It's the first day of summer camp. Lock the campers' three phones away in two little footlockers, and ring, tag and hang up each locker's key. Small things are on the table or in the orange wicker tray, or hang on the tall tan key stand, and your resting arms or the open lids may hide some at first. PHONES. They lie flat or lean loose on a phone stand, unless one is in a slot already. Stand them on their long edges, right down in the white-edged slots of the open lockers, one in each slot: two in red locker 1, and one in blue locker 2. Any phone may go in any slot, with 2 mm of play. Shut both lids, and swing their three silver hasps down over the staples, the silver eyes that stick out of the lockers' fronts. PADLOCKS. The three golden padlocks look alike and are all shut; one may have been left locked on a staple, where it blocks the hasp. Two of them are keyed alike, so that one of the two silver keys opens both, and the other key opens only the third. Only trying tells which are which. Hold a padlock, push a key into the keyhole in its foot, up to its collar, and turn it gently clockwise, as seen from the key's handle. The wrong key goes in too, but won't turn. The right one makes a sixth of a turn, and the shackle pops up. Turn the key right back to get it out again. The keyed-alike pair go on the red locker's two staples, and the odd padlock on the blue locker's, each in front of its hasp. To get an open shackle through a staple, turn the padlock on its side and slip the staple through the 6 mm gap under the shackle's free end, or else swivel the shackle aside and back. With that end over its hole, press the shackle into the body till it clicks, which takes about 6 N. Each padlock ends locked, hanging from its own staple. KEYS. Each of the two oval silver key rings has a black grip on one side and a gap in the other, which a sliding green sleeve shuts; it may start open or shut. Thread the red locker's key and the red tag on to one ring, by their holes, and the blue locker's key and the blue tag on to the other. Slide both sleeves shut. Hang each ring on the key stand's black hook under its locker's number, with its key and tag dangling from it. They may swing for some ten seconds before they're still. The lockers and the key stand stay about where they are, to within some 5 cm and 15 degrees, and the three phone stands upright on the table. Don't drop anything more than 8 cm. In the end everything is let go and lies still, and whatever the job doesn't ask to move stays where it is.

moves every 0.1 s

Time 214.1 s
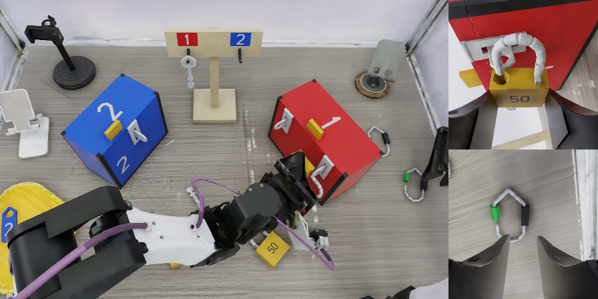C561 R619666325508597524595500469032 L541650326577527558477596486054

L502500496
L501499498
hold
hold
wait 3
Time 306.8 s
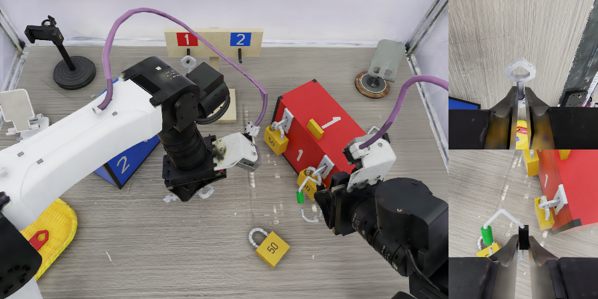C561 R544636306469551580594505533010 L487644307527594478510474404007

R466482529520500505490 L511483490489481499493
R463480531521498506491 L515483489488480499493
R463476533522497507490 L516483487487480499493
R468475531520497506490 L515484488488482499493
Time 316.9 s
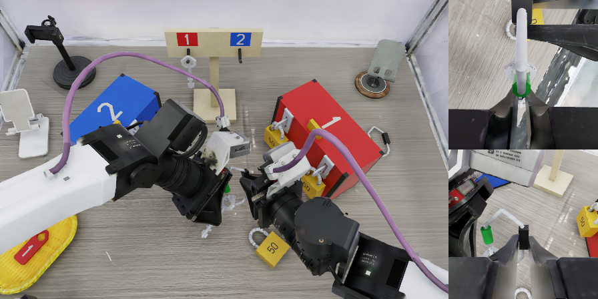C561 R511633311449524583585499552010 L500646298567574495547453425007

L511506502505495489493
L509505502504496492493
L508503502503498494493
L507501503502499496493
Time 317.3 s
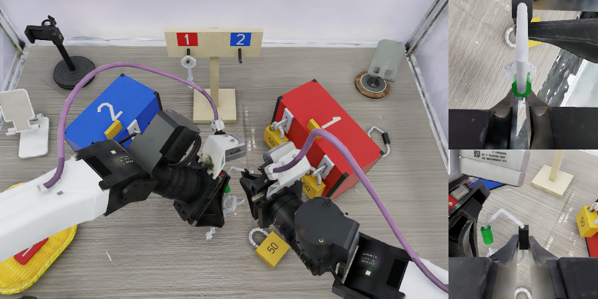C561 R511633311449524583585499552010 L501647298572570499546452426007

L505502502
L503503501
L502504500
L502504499
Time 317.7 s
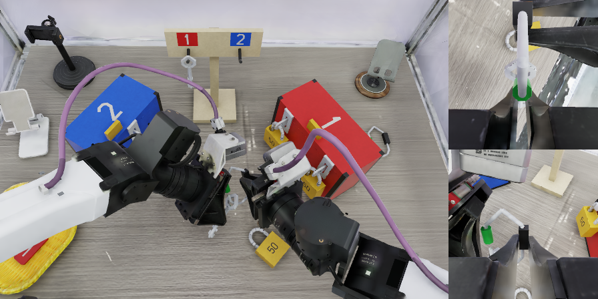C561 R512633311450524583585499552010 L502647298573569501546452425007

L501503499
hold
hold
hold
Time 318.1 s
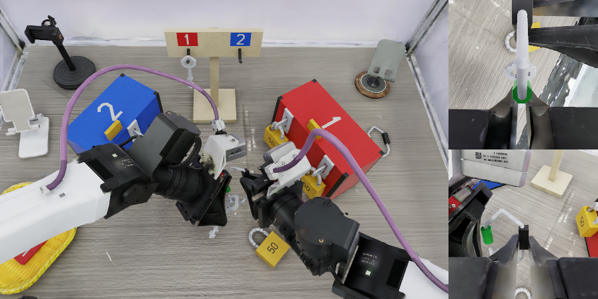C561 R512633311450524583585499552010 L503648298573568501546452425007

hold
hold
L500500499499500501514
L500500499499500501514
L500500499499500500513
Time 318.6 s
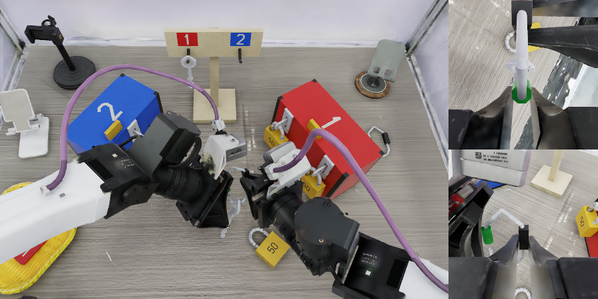C561 R512633311450524583585499552010 L503648298573568501546452425019

hold
hold
hold
hold
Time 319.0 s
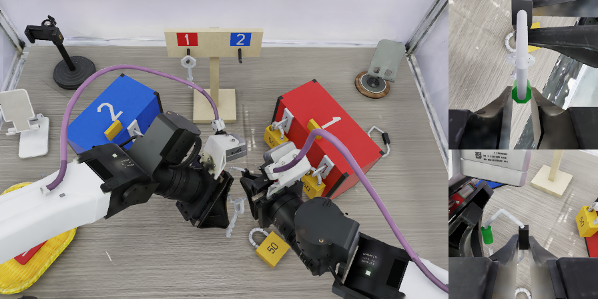C561 R512633311450524583585499552010 L503648298573568501546452425020

hold
hold
hold
hold
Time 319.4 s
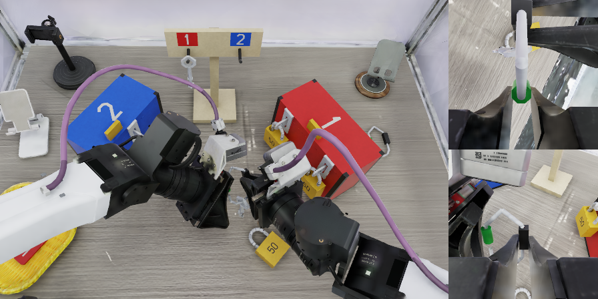C561 R512633311450524583585499552010 L503648298573568501546452425020

hold
hold
hold
hold
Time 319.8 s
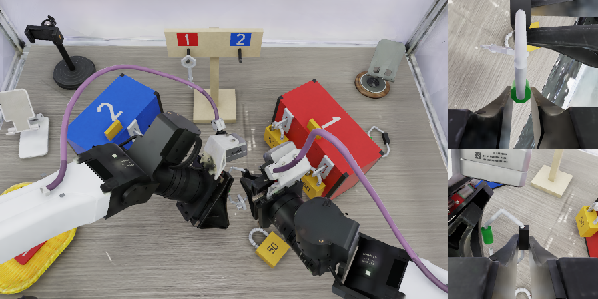C561 R512633311450524583585499552010 L503647298573568500545452425020

hold
hold
hold
hold
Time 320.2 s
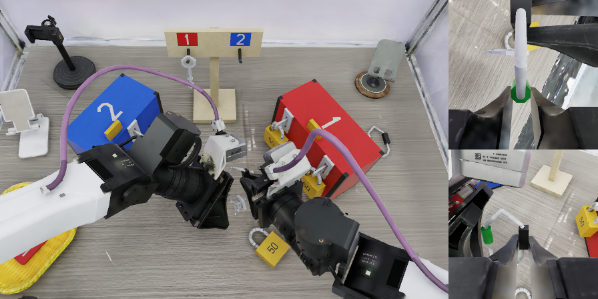C561 R512633311450524583585499552010 L503648298573568500546451425020

hold
hold
hold
hold
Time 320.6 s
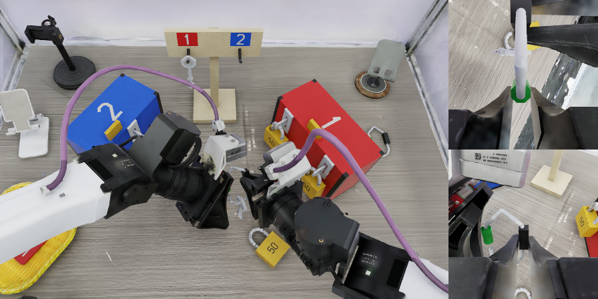C561 R512633311450524583585499552010 L503648298573568500546451425020

hold
hold
hold
hold
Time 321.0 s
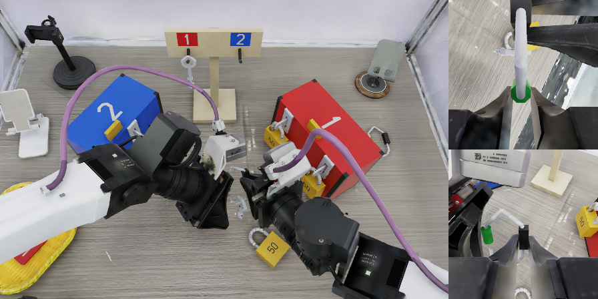C561 R512633311450524583585499552010 L503648298573568500546451425020

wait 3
L495499499
L491497497
L479495492
L469492488501500501500
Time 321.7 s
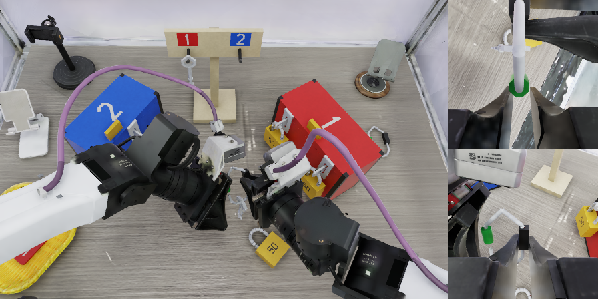C561 R512633311450524583585499552010 L501647297573568500546451426020

L456494487501499503532
L451498487502499505532
L456504488501499506523
L454511488500499509500
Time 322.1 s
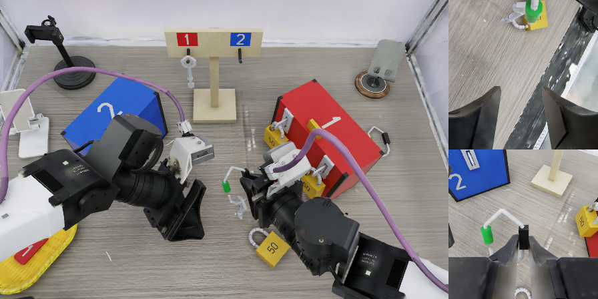C561 R512633311450524583585499552010 L489644294571570504549453427051

L453513489500499510500
L449515490500498512500
L446516490501497512500
L444516490501497513500
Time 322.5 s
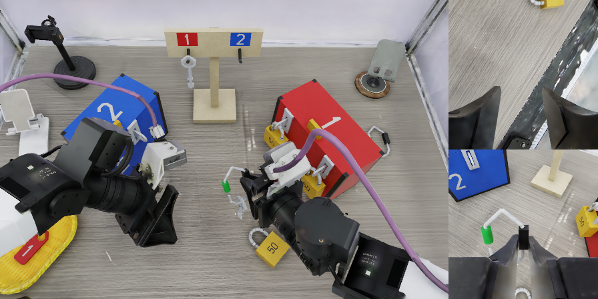C561 R512633311450524583585499552010 L478645293567574506555456429051

L443518490501497514500
L443518490501498515500
L443519489501498515500
L443518488500499515500
